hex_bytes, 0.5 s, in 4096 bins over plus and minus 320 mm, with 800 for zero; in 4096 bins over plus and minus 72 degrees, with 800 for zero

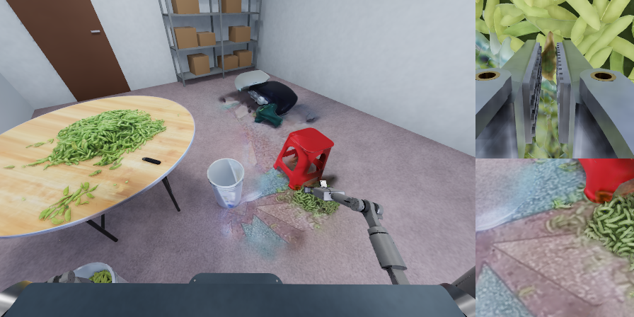R 427 746 535, -2 69 72, 100 2 1, 81. L -697 1015 108, -15 98 10, 56 0 83, 8. Base. Camera 1371, 1 70 72, 100 -1 0

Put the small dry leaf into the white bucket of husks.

8008008008008008000007D77FB8CD806817806EF1800800800
